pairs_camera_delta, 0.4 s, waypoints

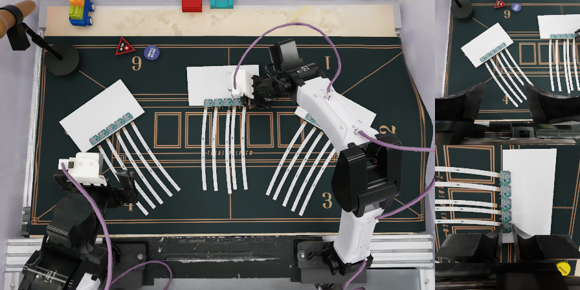R 85 -133 814, -69 8 72, 0 -99 10, 23. L -255 70 656, 0 -71 71, 100 0 0, 93. Camera 813, 1 -12 -99

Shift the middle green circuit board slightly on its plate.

R: position x=+2 y=-2 z=-22 rotation rx=+0.2 ry=+0.5 rz=+0.4 grip=-7 | L: position x=+0 y=+0 z=+0 rotation rx=-0.1 ry=-0.1 rz=+0.0
